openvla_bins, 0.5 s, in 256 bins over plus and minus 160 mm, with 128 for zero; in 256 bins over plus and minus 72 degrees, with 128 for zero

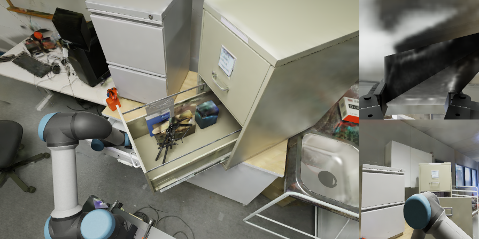R -274 159 1360, 86 37 34, 12 -80 58, 47. Camera 1105, -1 -59 -81

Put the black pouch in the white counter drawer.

129 128 128 128 128 128 215
